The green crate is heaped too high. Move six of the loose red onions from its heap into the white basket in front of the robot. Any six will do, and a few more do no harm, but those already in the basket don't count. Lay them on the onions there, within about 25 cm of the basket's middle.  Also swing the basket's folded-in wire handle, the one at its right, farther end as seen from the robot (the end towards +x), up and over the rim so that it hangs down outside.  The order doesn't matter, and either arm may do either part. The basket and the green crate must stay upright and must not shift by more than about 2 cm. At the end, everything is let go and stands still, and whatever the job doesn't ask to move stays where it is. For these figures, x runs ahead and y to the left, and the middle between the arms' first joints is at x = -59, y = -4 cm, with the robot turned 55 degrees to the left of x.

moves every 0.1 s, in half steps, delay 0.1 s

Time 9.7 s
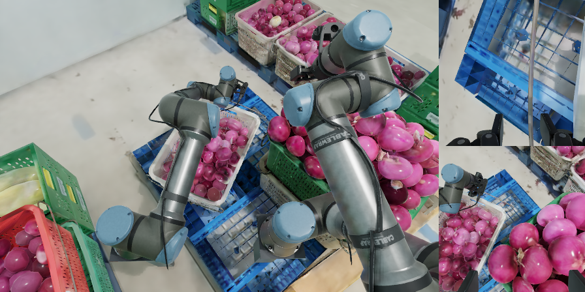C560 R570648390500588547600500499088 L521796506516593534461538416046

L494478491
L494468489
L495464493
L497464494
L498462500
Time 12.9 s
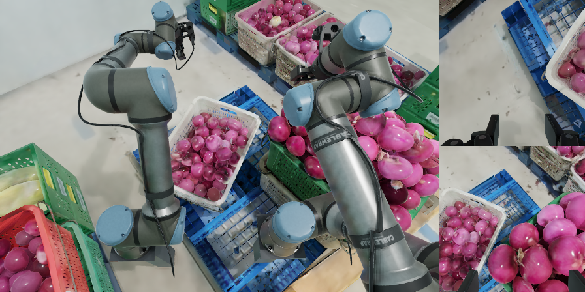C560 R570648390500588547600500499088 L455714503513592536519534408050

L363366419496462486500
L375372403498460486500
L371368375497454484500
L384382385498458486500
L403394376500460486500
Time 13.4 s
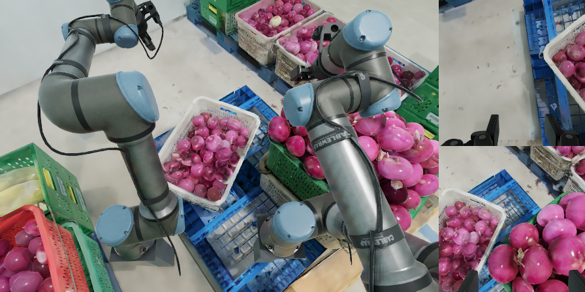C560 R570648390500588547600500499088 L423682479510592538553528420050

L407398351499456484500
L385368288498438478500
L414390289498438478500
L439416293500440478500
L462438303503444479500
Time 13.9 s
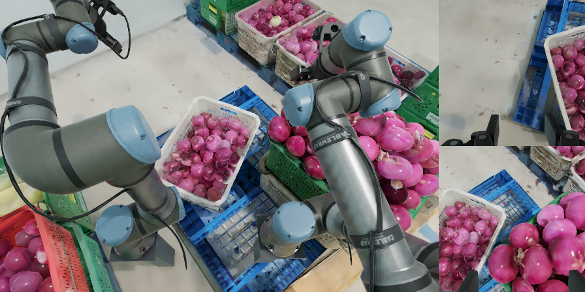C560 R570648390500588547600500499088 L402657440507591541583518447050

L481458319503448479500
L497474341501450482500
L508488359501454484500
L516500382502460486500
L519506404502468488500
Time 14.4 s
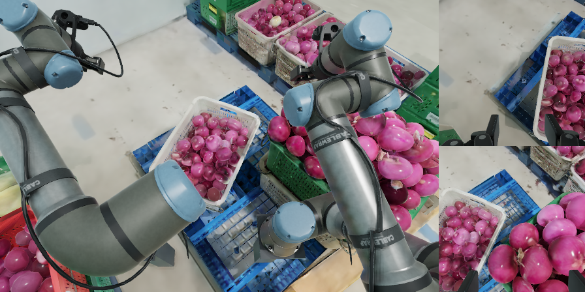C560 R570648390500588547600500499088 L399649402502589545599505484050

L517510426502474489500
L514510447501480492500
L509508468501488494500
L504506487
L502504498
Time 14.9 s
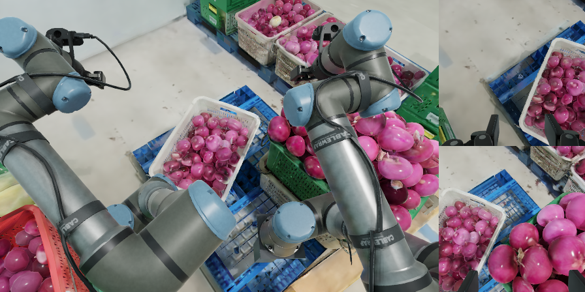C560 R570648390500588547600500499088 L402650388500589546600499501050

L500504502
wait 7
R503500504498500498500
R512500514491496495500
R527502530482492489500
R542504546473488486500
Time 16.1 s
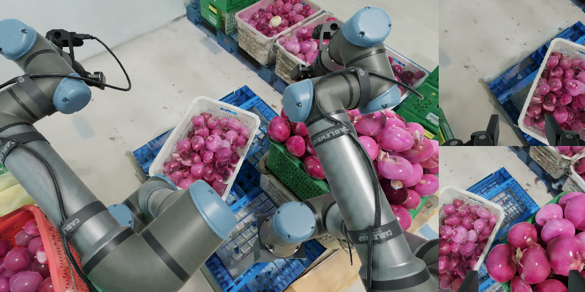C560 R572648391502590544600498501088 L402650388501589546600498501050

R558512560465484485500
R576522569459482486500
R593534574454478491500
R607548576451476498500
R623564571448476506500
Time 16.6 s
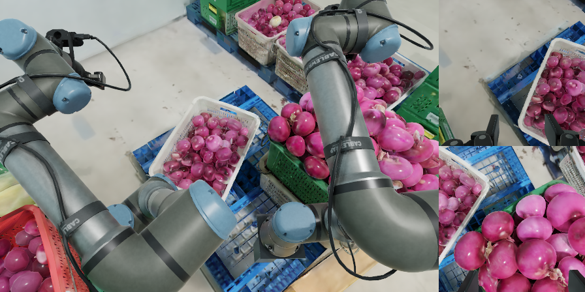C560 R587653405507598516598491516088 L402650388501589546600498501050

R634578564451476512500
R637586549454478517500
R635590535461480522500
R625588523465484524500
R607580511473488523500
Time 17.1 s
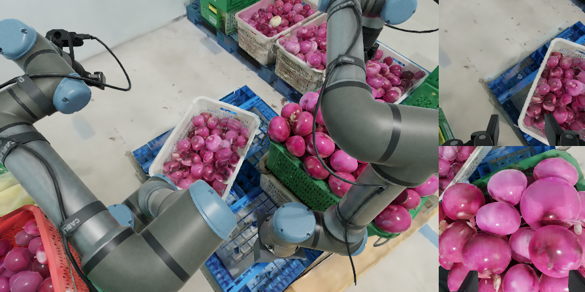C560 R617671417495598481594511534088 L402650388501589546600498501050

R582564503481492519500
R550540498488496514500
R522518498495498507500
R506504501
hold
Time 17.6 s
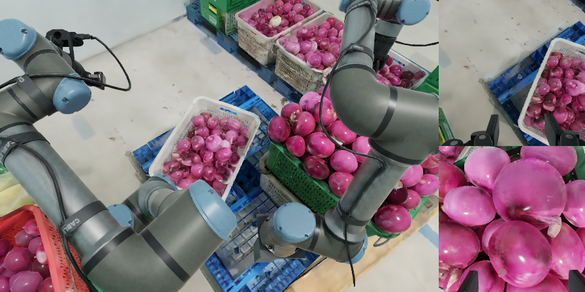C560 R631681418486594469590526536088 L402650388501589546600498501050

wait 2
R497510496
R495520495
R492530491
R491528493
R491528491
R491526493
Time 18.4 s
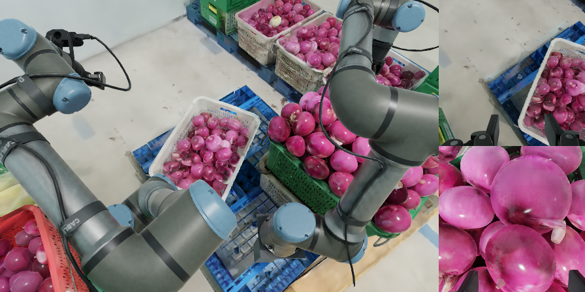C560 R630687417486594469590526536088 L402650388501589546600498501050

R493520493
R493516495
R495514495
R495516495
R495516495
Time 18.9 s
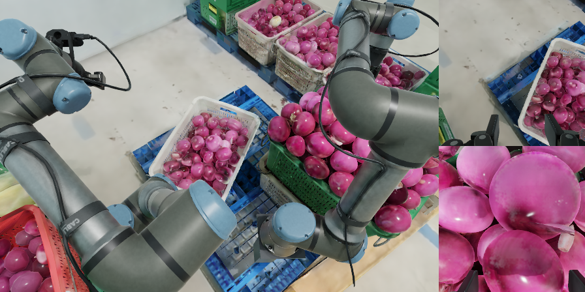C560 R629691415486594469590526536088 L402650388501589546600498501050

R495518493
R495518493
R495518493
R495516495
R495514497
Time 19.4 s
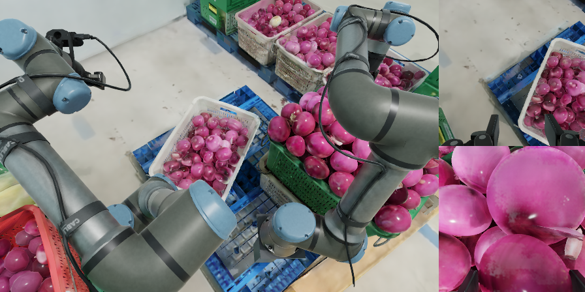C560 R628695414486594469590526536088 L402650388501589546600498501050

R497510496
R497508496
R497504496500500500460
R498502498500500500460
R498500500500500500460
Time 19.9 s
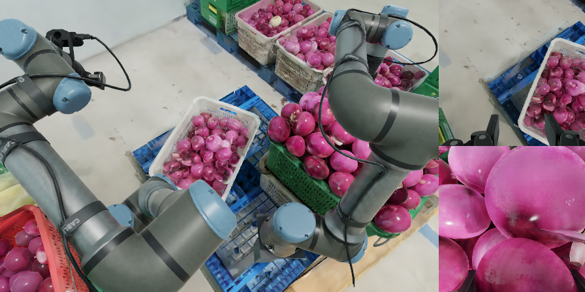C560 R628698413486594469590526536086 L402650388501589546600498501050

R500500500500500500460
R500496500500500500460
R500492502500500500460
R500486502
R503484504
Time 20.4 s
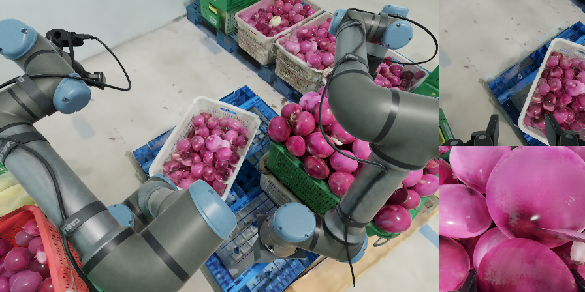C560 R628697413486594468590526536085 L402650388501589546600498501050

R503482504
R503480506
R503478506
R503478506
R503474504
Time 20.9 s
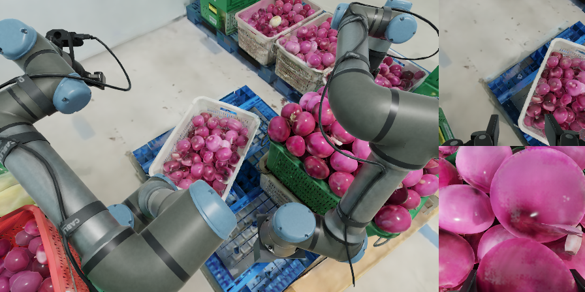C560 R628692414486594469590526536085 L402650388501589546600498501050

R503472504
R502468502
R502468502
R502480500
R502490500
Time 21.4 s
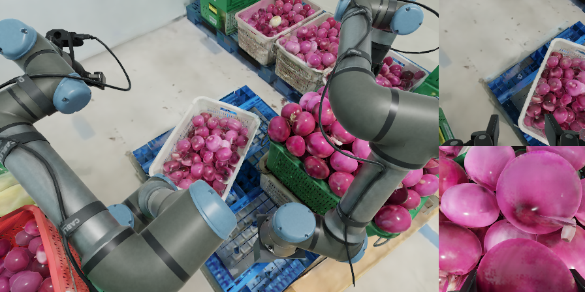C560 R628686415486594469590526536085 L402650388501589546600498501050

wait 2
R485502510
R445510533503500495490
R379520568507498491490
R312530589510498488490
R258534593515498490490
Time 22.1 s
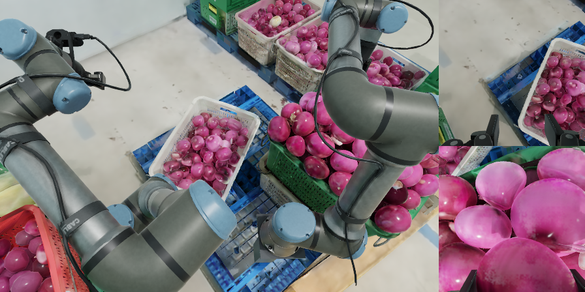C560 R615688422489595471590522537085 L402650388501589546600498501050

R213540580517498491490
R307526545511498494490
R293526525512498496490
R268528505514500498490
R290524501512500500490
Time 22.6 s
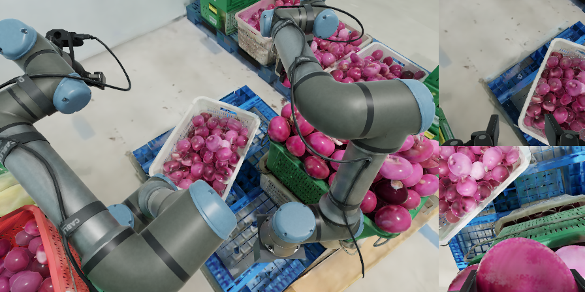C560 R564695435495598481591512540085 L402650388501589546600498501050

R306522480510500500490
R306522464509500503490
R256528442511498504490
R319520442507498505490
R388512457
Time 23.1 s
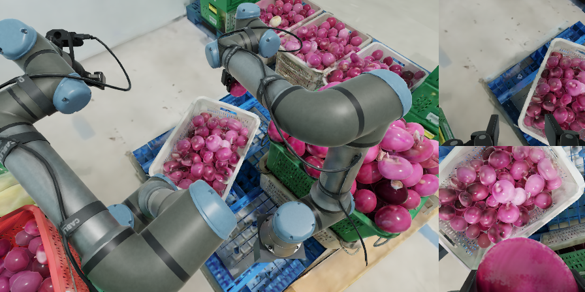C560 R515701429494599489590510542085 L402650388501589546600498501050

R450504480
R487500494
hold
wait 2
R491514506502502500490
R471556521503506493490
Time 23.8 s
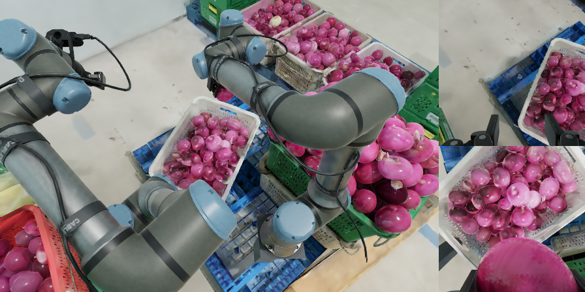C560 R505702425493599490590510542085 L402650388501589546600498501050

R443618537506512485490
R417682548508518476490
R398730545512522472490
R392766532517524469490
R396786511522524470490
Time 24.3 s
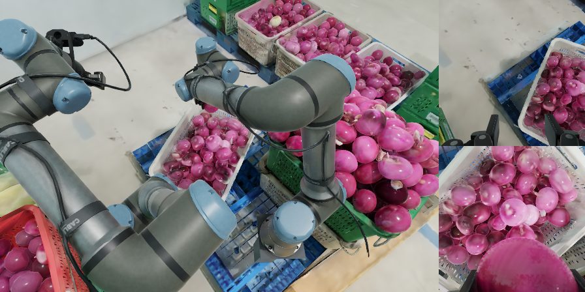C560 R489736433507600497595495531085 L402650388501589546600498501050

R409792486528524471490
R428778467531524477490
R450750453531522481490
R471710448528518485490
R486658454521512491490
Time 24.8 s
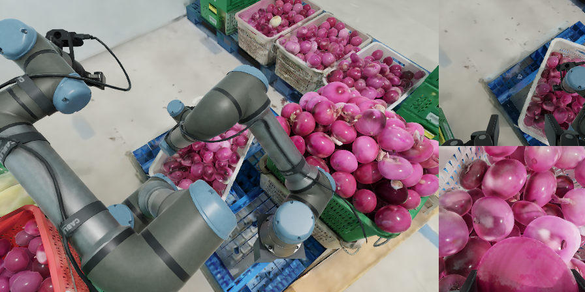C560 R471797429526595515596472510085 L402650388501589546600498501050

R497598468513508494490
R502544486506504497490
R501512496
hold
hold
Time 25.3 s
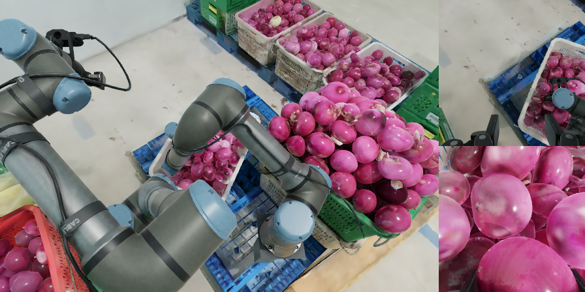C560 R470814423531593521595468503085 L402650388501589546600498501050

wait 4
R500512500
R500522500
R500530500
R500528500
R500524500
R500522500
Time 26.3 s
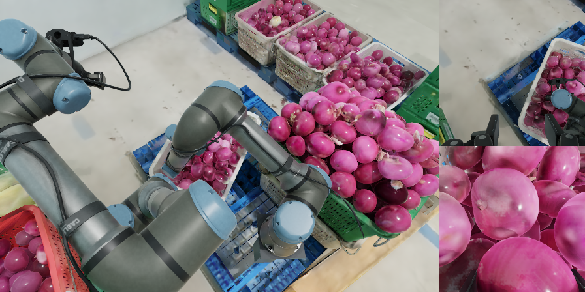C560 R470819423531593521595468503085 L402650388501589546600498501050

R500516500
R498514500
R498508500500500500514
R500504500
hold
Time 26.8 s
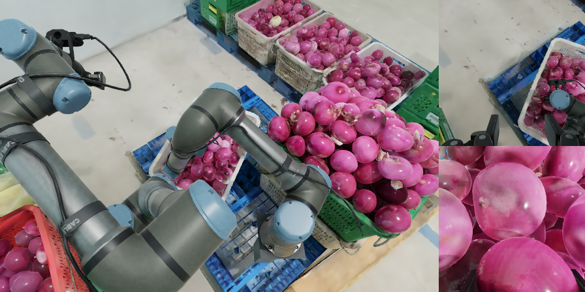C560 R470822423531593521595468503085 L402650388501589546600498501050

hold
R498488498
R497478496
R495468497
R495466497
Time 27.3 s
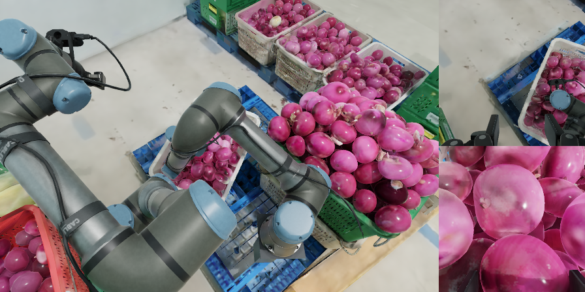C560 R470820423531593521595468503088 L402650388501589546600498501050

R495466497
R498466498
R500466498
R500466500
R502478500
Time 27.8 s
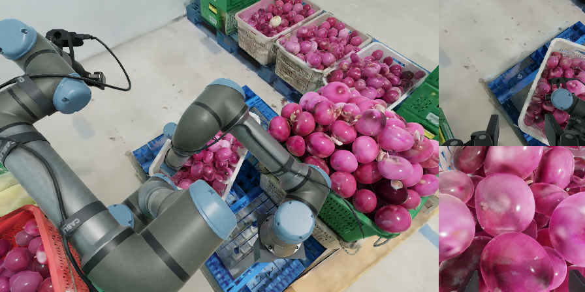C560 R469813423531593522595468503088 L402650388501589546600498501050

R500490500
hold
hold
R505490503
R516466514496496501500
R535432527490492500500
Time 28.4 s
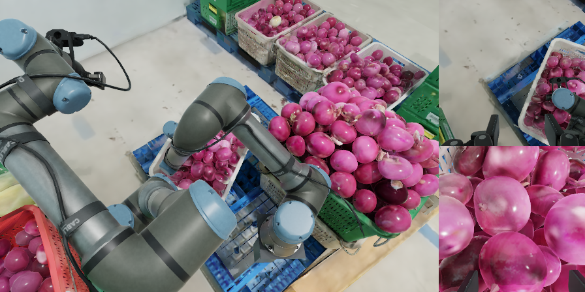C560 R469810423531593521595468503088 L402650388501589546600498501050

R557396541486488498500
R579364548482486499500
R603338548478482502500
R626318541476480504500
R646304527475478506500
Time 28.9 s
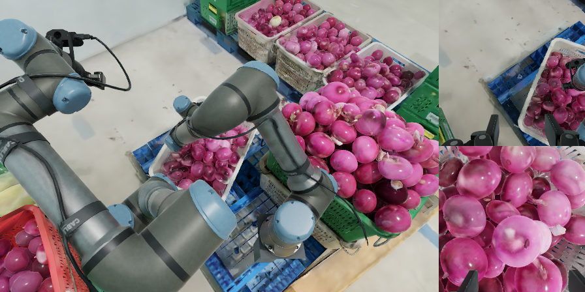C560 R486783432529595512594469517088 L402650388501589546600498501050

R660298511475478508500
R670298489475476510500
R675306468478476512500
R672316446480476513500
R659332430482478515500
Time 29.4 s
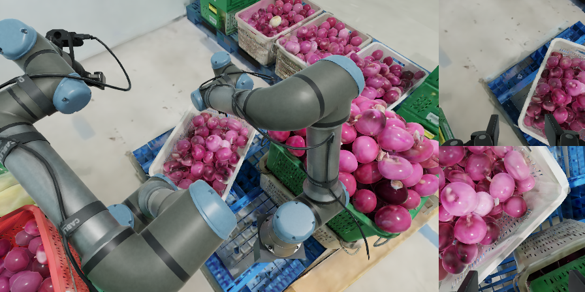C560 R523738431521598498590481539088 L402650388501589546600498501050

R643352420486480514500
R623378418488482514500
R599402423492484511500
R573430436493488509500
R544458459497494507500
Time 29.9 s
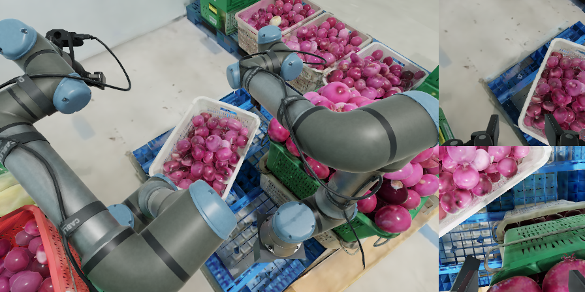C560 R552708414512599491585495553088 L402650388501589546600498501050

R520484483
R503496495
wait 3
R506498501498498500500
R525490504498494500500
R554480506496490503500
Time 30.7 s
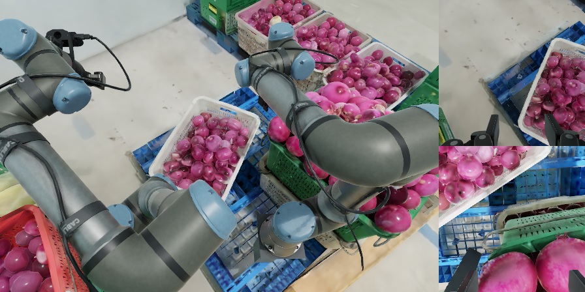C560 R556704410510599490583498555088 L402650388501589546600498501050

R582470507496488503500
R608460503495484505500
R625454498495480505500
R640448490495478507500
R645446481493478507500
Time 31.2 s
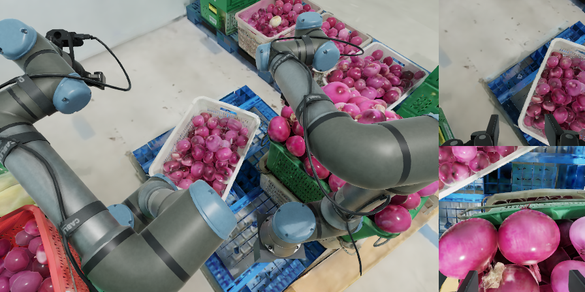C560 R577696411508599487576502565088 L402650388501589546600498501050

R647444468493478509500
R642444461493478509500
R632448454495478509500
R618452453497480509500
R598462454497484507500
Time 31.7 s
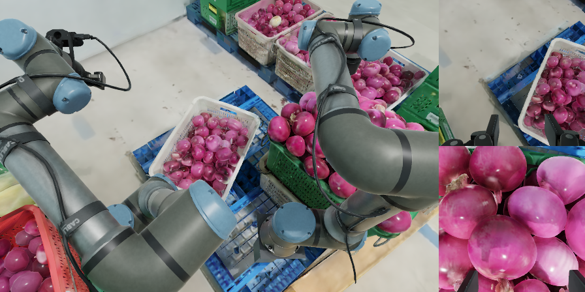C560 R609684403503599484563511577088 L402650388501589546600498501050

R573470462499488504500
R545480477498492502500
R520492489
R508496497
hold
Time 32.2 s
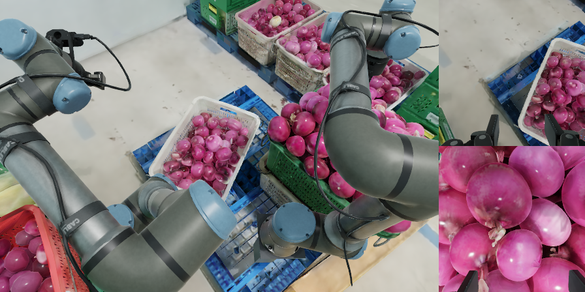C560 R621679396502598483557513581088 L402650388501589546600498501050

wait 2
R502510498500500500490
R502520498500500500490
R499528496500500500491
R499528494
R499528494
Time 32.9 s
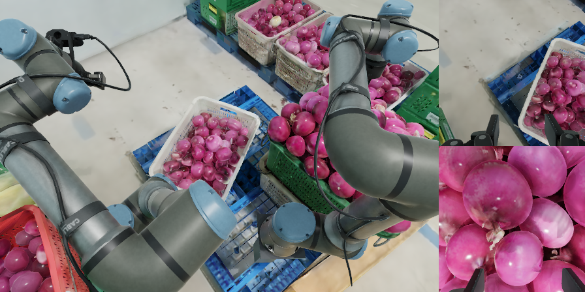C560 R621682396502598482557513581078 L402650388501589546600498501050

R501528494
R501522496
R501520496
R500514498
R501516496
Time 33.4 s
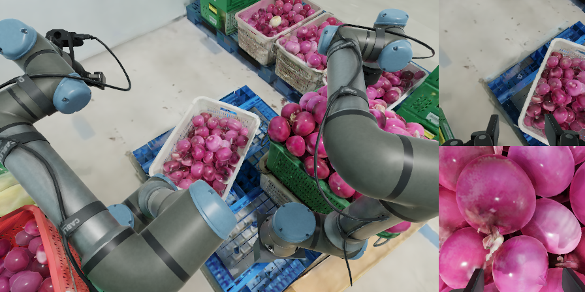C560 R621688395502598482557513581078 L402650388501589546600498501050

R501518496
R501520496
R499520496
R499520496
R501518496
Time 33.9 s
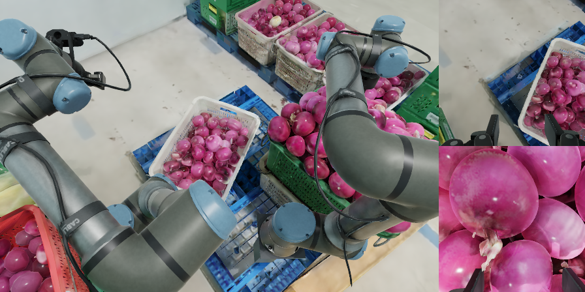C560 R621692394502598482557513581078 L402650388501589546600498501050

R502514498
R502512498
R500510498
R500508498500500500460
R500504500500500500460
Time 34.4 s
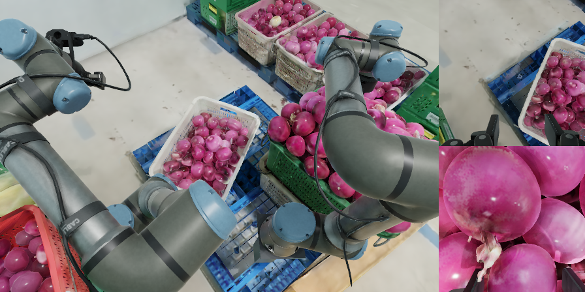C560 R621695393502598483557513581078 L402650388501589546600498501050

R500502500500500500460
R500500500500500500460
R500500500500500500460
R500500500500500500460
R500498502
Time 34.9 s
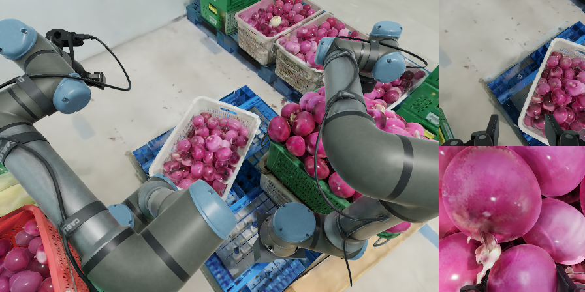C560 R621695393502598483557513581063 L402650388501589546600498501050

R503494504
R505488505
R505484507
R505484507
R505484507
R508480509
